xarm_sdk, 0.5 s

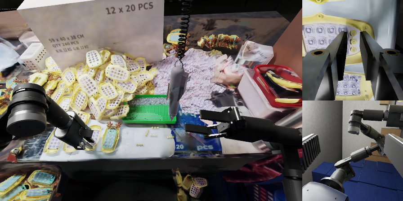R 421 -118 280, 1 97 25, 4 25 -97, 72. L 438 250 27, -1 0 -100, -100 1 1, 16. Camera 262 -34 597, 57 5 -82, 4 -100 -4
right.set_servo_cartesian([421.3, -118.3, 280.5, -75.3, -2.1, -1.1])
right.set_gripper_position(823)
left.set_servo_cartesian([438.2, 250.4, 27.5, 179.7, 0.0, -90.5])
left.set_gripper_position(177)

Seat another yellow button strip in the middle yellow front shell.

right.set_gripper_position(850)
left.set_servo_cartesian([424.1, 219.2, 84.0, 179.3, -0.1, -90.1])
left.set_gripper_position(328)
